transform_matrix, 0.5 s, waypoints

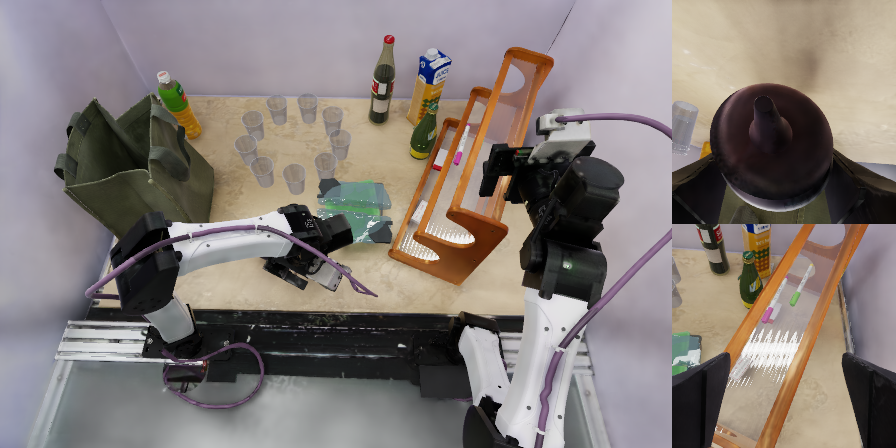R 254 -336 369, 97 -3 -24, 0 -100 9, 90. L 198 103 98, 27 21 -94, -89 41 -17, 70. Camera -144 -34 890, 46 1 -89, 2 -100 0
right matrix: 0.239 -0.003 0.971 0.254 0.088 -0.996 -0.025 -0.336 0.967 0.091 -0.238 0.369; gripper: 0.090
left matrix: -0.353 -0.895 0.273 0.198 -0.887 0.413 0.207 0.103 -0.298 -0.169 -0.939 0.098; gripper: 0.070

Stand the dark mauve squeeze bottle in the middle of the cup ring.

left matrix: -0.151 -0.930 0.334 0.225 -0.986 0.167 0.022 0.111 -0.076 -0.326 -0.942 0.143; gripper: 0.028
